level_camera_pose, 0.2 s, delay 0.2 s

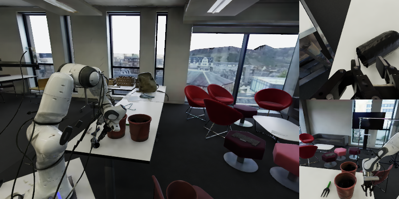R -392 649 1052, -59 80 -2, -8 -3 100, 33. Camera 735, 1 28 96, 100 -3 0
R402662513441580498492497600033

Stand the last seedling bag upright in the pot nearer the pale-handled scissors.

R405663508435573521531500595033
